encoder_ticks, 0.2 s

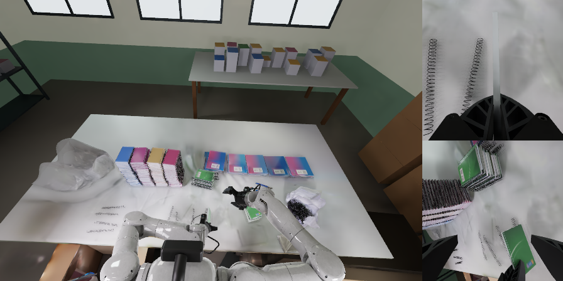R joints 17 -7 -28 -114 171 28 -33, 410 -188 226, 36 61 -71, -36 -61 -71, 88. L joints 37 -70 4 -118 -110 -8 85, 310 -76 72, 49 -19 -85, -7 -98 18, 6. Camera -57 -70 1206, 69 0 -72, 3 -100 3
2239,1973,1728,750,3988,2368,1672,88,2471,1246,2089,708,791,1955,3019,6

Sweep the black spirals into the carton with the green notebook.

2239,1973,1728,750,3988,2368,1672,90,2446,1298,2131,683,785,1937,2988,3
